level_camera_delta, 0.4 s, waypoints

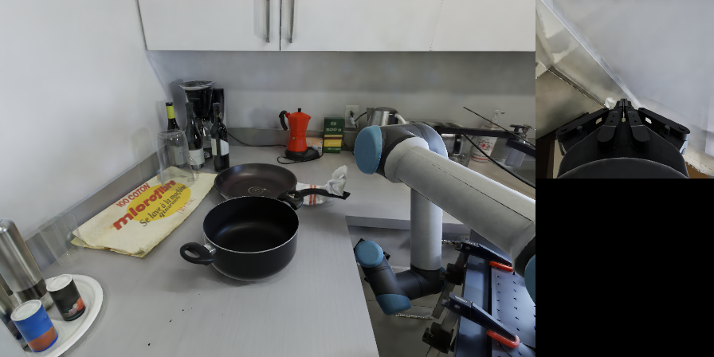R 419 737 708, 45 75 49, 61 -65 44, 2. Camera 921, 0 45 90, 100 0 0

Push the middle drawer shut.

R502498507507502500499
